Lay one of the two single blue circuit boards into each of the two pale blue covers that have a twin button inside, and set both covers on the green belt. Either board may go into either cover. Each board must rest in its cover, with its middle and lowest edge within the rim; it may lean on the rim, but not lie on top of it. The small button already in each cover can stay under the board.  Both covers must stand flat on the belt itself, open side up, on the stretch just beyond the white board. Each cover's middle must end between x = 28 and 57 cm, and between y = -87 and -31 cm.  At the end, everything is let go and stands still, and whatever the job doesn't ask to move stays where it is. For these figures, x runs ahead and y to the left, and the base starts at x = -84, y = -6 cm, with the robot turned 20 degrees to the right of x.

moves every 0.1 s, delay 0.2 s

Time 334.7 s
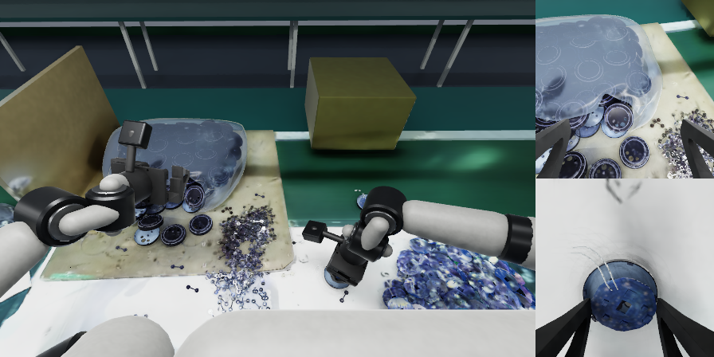C546 R545648319491599506551499586051e607563279 L451595351518550585598500480089e414565233

R500505498500500500531
R499503498500500501531
R499502499500500501523
R500502498499500500505
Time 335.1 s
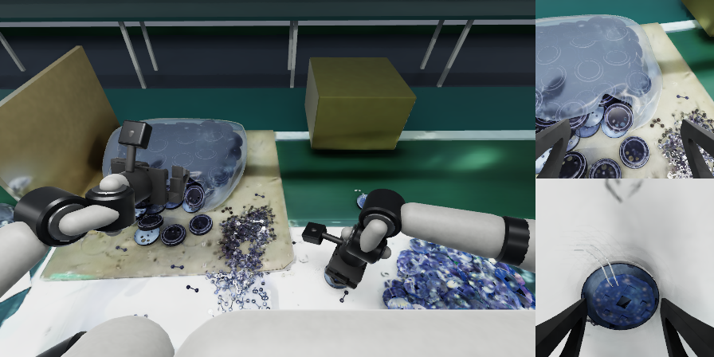C546 R545649319491599506551499586067e607563279 L451595351518550585598500480089e414565233

R500501498
R501501498
hold
hold
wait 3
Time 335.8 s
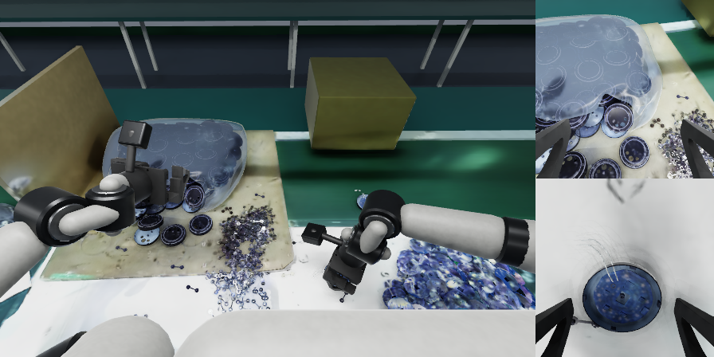C546 R545649319491599506551499586081e607563279 L451595351518550585598500480089e414565233

R499504500
R499509499
R498508499
R497506499
R498502500501500501471
R498501500500500501471
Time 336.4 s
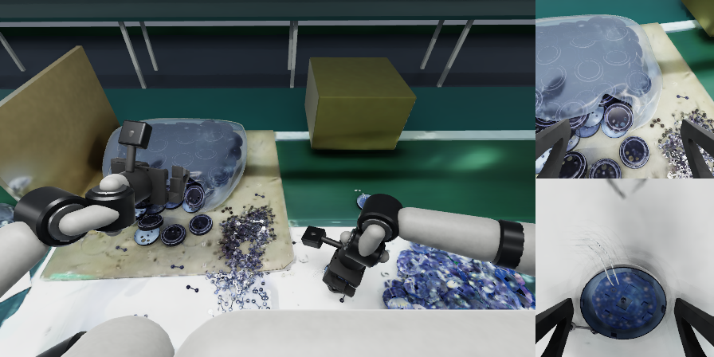C546 R545652318491599505551500586081e606564279 L451595351518550585598500480089e414565233

R499500499500500500483
R499499500500500500488e500504497
R499500500500500500488
R500501499500500500488
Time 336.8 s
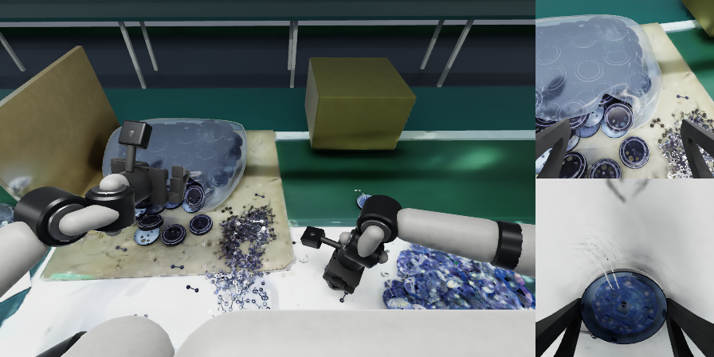C546 R544653319491599506551500586065e606565279 L451595351518550585598500480089e414565233

R499495499
R499490499
R500483504
R502477511
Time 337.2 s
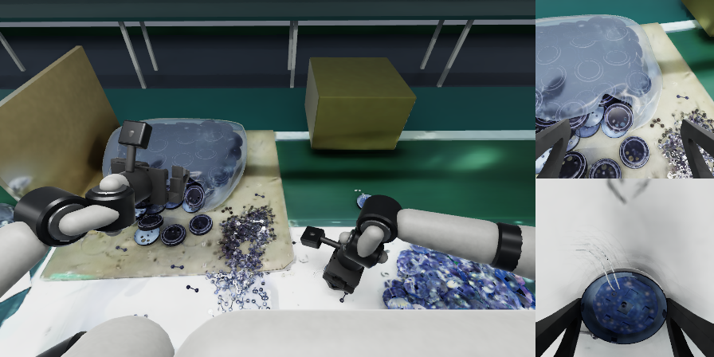C546 R544652318491599505551500586065e606565279 L451595351518550585598500480089e414565233

R504478524
R506481536
R506488530
R504491531
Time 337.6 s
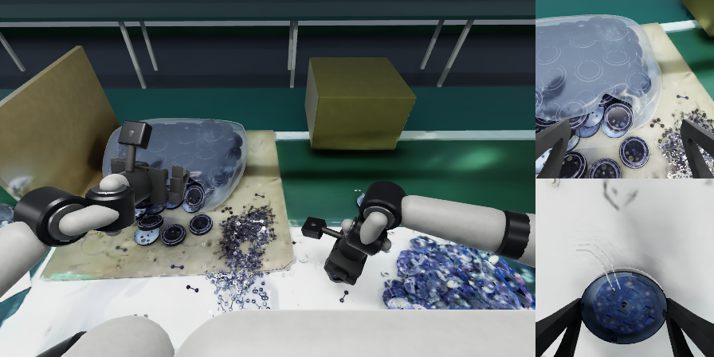C546 R545646322490599504551502586065e607562281 L451595351518550585598500480089e414565233

R503494534
R505494541
R504493542
R503495540
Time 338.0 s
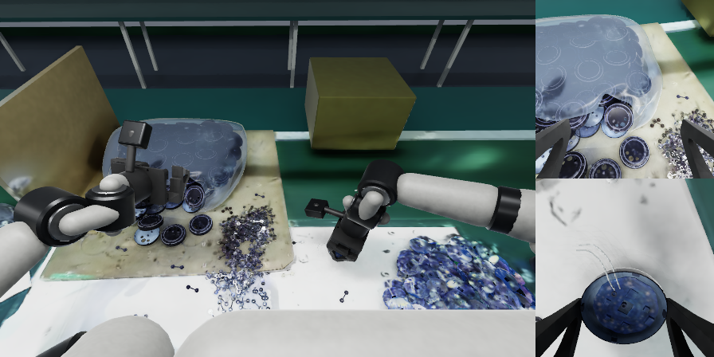C546 R548645334491600504551502586065e604558286 L451595351518550585598500480089e414565233

R503495539
R503495540
R503496540
R502497540
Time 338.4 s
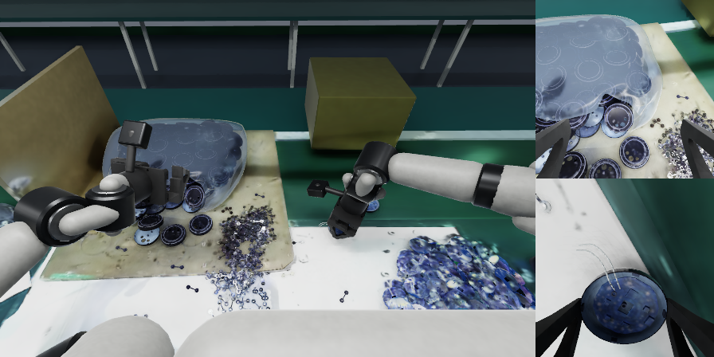C546 R550645349491599504551501586065e598554292 L451595351518550585598500480089e414565233

R501500539
R501502537
R500501533
R497499523
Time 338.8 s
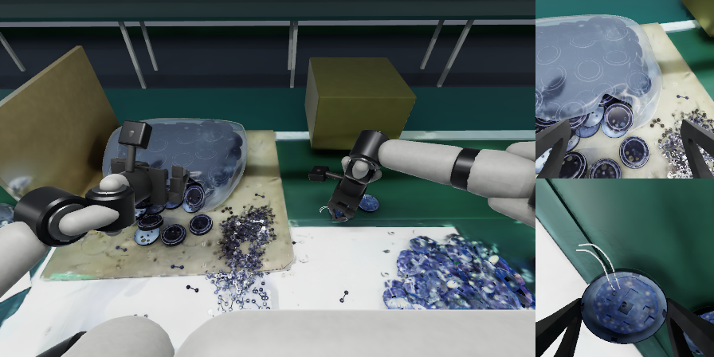C546 R553647363491600504551501586065e591553298 L451595351518550585598500480089e414565233

R496503516
R497507513
R499509511
R498508508
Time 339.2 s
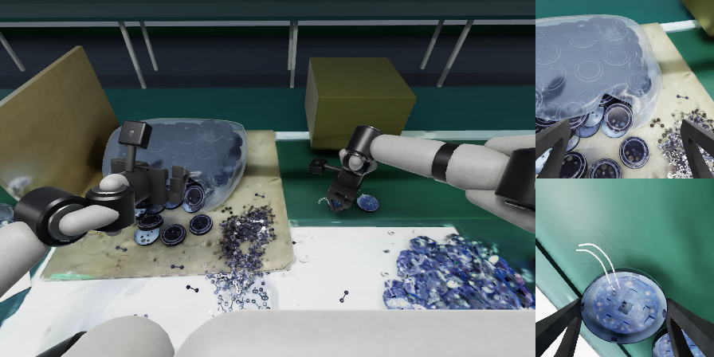C546 R554648372491599505551500586065e584554302 L451595351518550585598500480089e414565233

R496507505
R497503504
R497503502
R498505501
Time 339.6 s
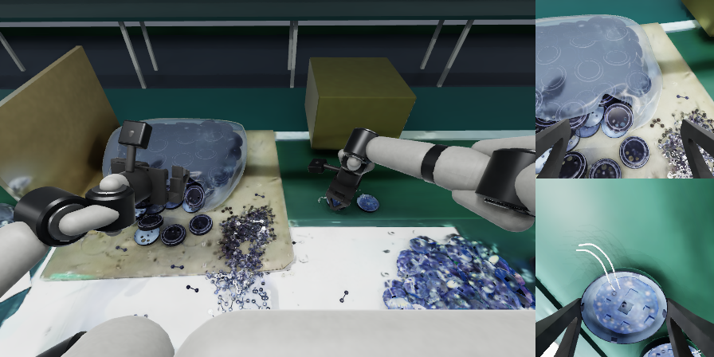C546 R555651375491599506551500586065e580556303 L451595351518550585598500480089e414565233

R498507501
R498507501
R497504501
R497501501
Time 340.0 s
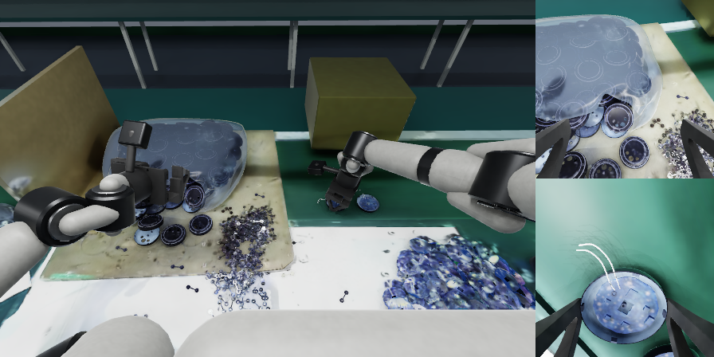C546 R555653375491599506551500586065e579557303 L451595351518550585598500480089e414565233

R498499501
R499499501
R499499501
R499499501
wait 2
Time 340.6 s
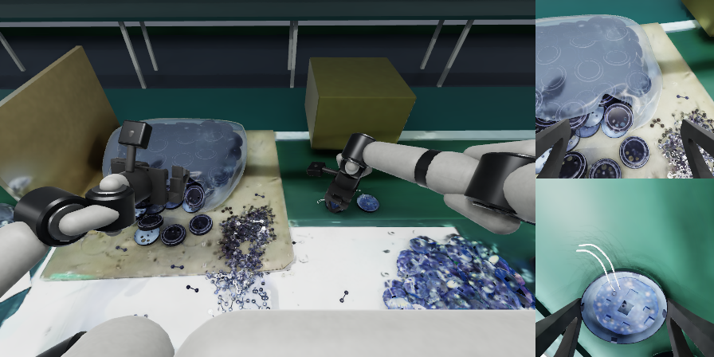C546 R554655375491599506551500586065e578557303 L451595351518550585598500480089e414565233

hold
R499499500500500500524
R500499500500500500524
R500499500500500500518
hold
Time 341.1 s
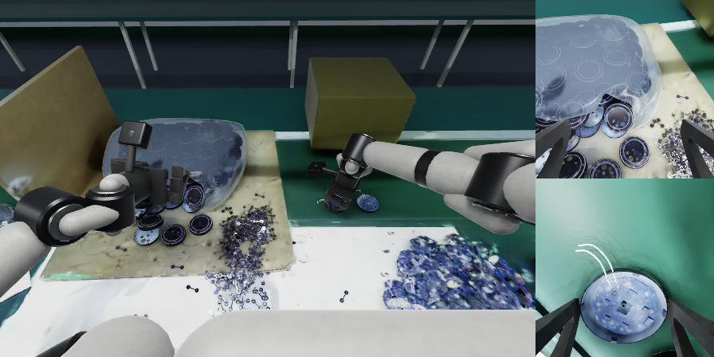C546 R554655375491599506551500586077e578557303 L451595351518550585598500480089e414565233

hold
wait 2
R500496500
R500492500
R500485500
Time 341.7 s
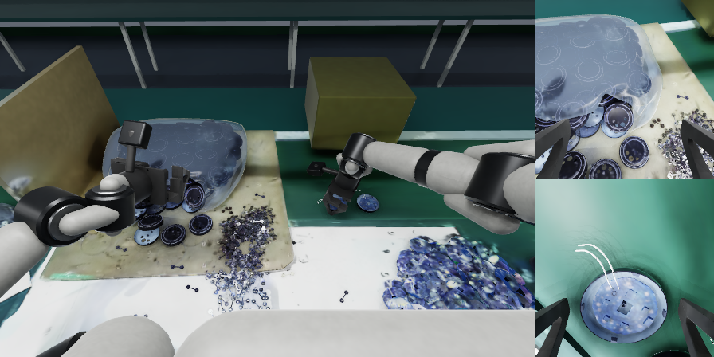C546 R554655375491599506551500586087e578557303 L451595351518550585598500480089e414565233

R503481499
R507472499
R511467497
R517469494
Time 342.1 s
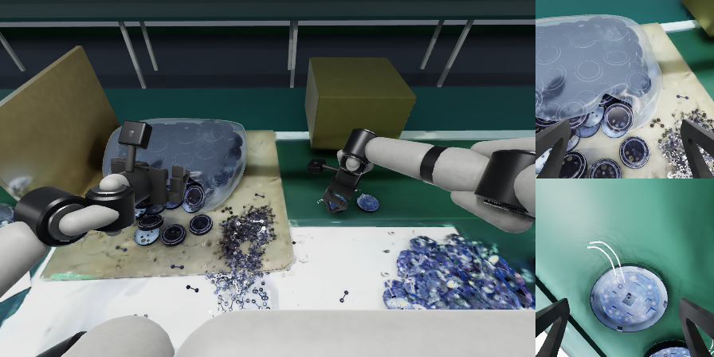C546 R553650374490599505550500586087e581555302 L451595351518550585598500480089e414565233

R521472493
R519480493
R515485494
R508492496
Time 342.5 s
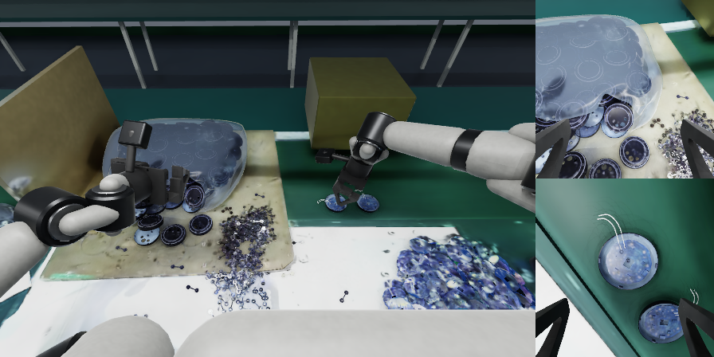C546 R558639372490599506550500587087e589548300 L451595351518550585598500480089e414565233

R504496498
R501498499
R500498499
R500498500
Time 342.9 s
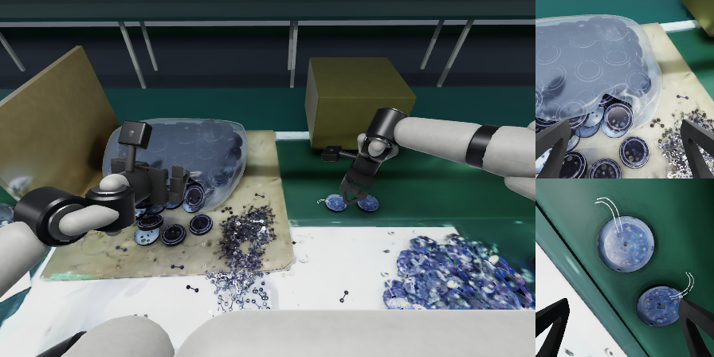C546 R561637370491599506550500586087e592546299 L451595351518550585598500480089e414565233

R500498500
hold
hold
hold
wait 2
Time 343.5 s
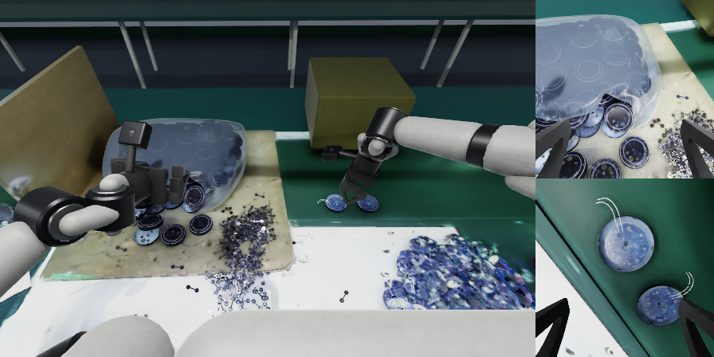C546 R561637370491599505550500586087e592546299 L451595351518550585598500480089e414565233

hold
hold
hold
hold
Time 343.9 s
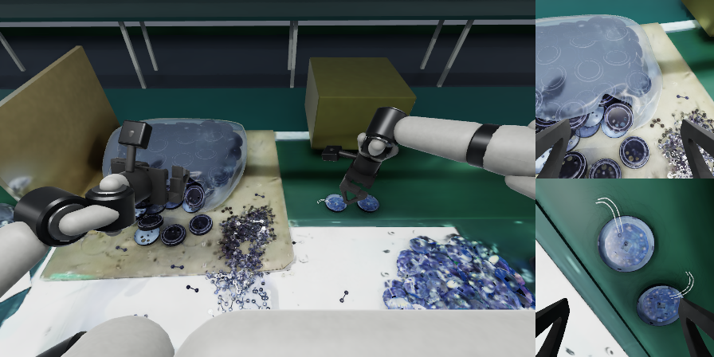C546 R561636370491599505550500586087e592546299 L451595351518550585598500480089e414565233

hold
hold
hold
hold
